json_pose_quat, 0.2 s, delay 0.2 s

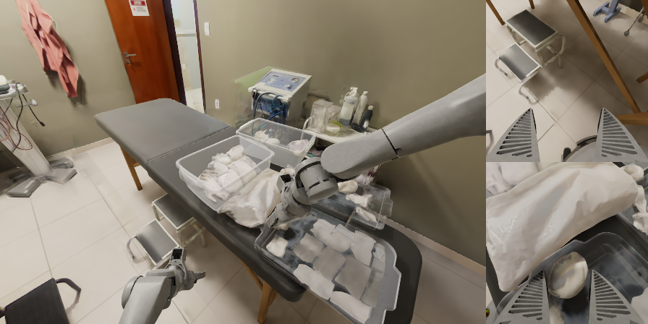R 503 -126 45, 34 5 -94, 28 -96 5, 79. L 429 233 -200, 48 1 -88, 2 -100 1, 119. Base. Camera 53 25 648, 81 -1 -59, 0 -100 2
{"right": {"position": [0.503, -0.126, 0.045], "rotation": [0.001, -0.974, -0.144, -0.175], "gripper": 0.079}, "left": {"position": [0.429, 0.233, -0.200], "rotation": [0.000, 0.968, 0.013, 0.249], "gripper": 0.119}, "base": [0.000, 0.000, 0.000]}

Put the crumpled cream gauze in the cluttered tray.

{"right": {"position": [0.503, -0.126, 0.044], "rotation": [0.000, -0.974, -0.144, -0.175], "gripper": 0.067}}
